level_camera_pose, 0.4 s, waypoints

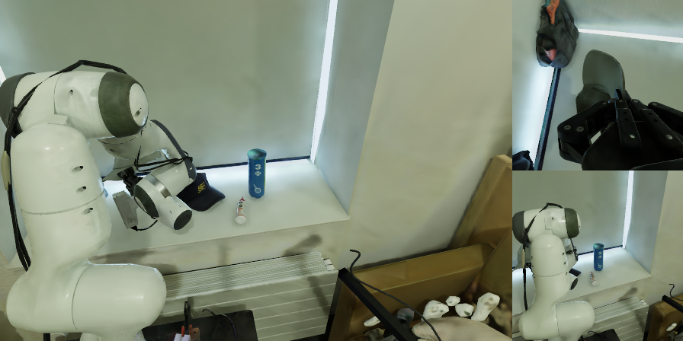R -465 595 887, -76 -1 65, -4 -100 -6, 4. Camera 835, 0 54 84, 100 0 0
R384649472424499565496400494004

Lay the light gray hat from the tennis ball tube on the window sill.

R368666468423502563498400501000
